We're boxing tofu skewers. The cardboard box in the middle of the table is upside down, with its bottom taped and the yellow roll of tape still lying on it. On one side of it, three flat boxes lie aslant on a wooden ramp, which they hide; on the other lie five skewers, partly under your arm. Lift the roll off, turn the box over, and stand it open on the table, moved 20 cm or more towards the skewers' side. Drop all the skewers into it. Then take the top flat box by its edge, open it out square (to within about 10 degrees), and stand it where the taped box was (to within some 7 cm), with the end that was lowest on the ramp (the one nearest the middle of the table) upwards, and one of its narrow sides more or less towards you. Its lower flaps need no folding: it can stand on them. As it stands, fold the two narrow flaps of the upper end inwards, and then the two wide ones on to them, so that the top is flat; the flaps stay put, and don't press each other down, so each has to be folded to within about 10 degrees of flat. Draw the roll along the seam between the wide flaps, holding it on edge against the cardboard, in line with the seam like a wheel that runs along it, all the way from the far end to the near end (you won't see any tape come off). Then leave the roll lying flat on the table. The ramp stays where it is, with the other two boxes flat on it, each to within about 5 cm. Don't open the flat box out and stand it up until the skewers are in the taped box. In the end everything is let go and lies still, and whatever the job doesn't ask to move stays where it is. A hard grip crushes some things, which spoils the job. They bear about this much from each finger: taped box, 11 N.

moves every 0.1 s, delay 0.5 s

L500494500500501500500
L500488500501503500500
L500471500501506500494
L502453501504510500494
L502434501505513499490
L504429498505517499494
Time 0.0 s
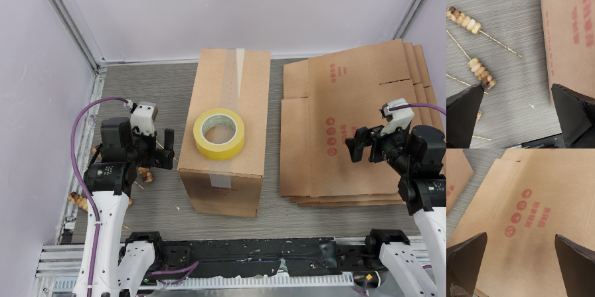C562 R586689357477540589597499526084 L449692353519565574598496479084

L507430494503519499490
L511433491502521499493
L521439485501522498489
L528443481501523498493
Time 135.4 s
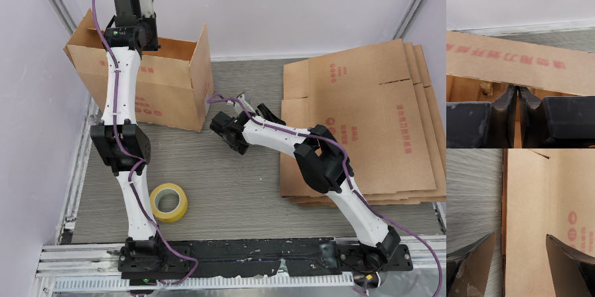C562 R535728391558542570563423494063 L442676438505557582600499494000

L506494532516500499500
L506494531516500499500
L506494531515500499500
L506497532514499498500
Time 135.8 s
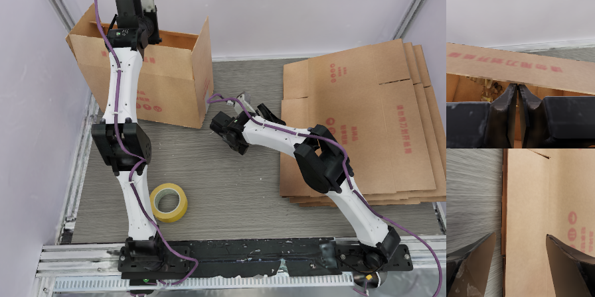C562 R535728391558542570563423494063 L443673444506547588600500494000

L506500534514499498500
L507502534514499498500
L506504531512500499500
L506507529510500499500
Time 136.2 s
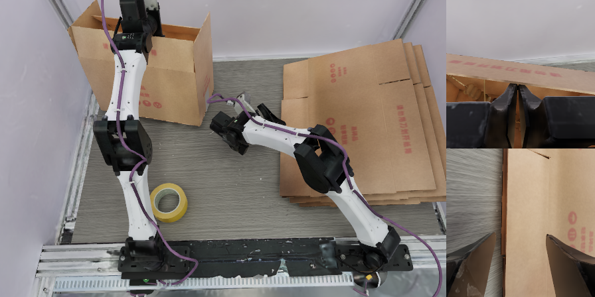C562 R535728391558542570563423494063 L444672449506538592600501493000

L504508522507500499500
L503508516504500499500
L501505504501499499500
L499500496499499499500
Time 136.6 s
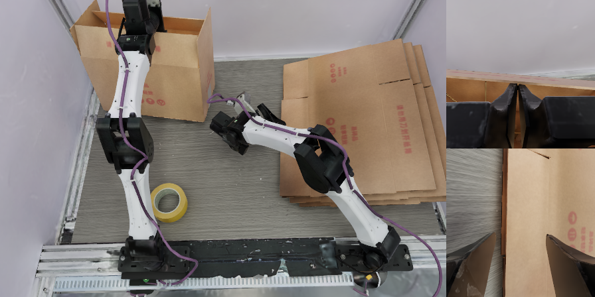C562 R535728391558542570563423494063 L446670455506527596600501493000

L497495486497499499500
L495489476495500499500
L493480468494500500500
L493468464496500500500
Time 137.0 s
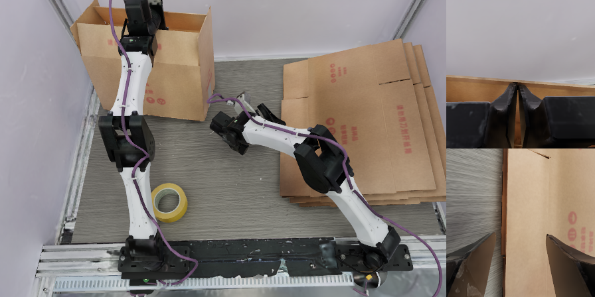C562 R535728391558542570563423494063 L446669458506521598600501493000

L491462462498500500500
L489460462498500500500
L489468468
L491479476
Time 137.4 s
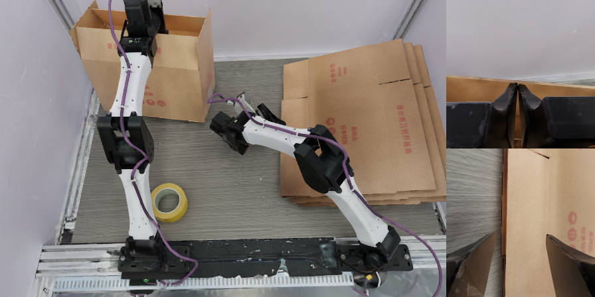C562 R535728391558542570563423494063 L446671455506526596600501493000

L494491487
L496500494497501500500
L496504498497501500500
L496503499
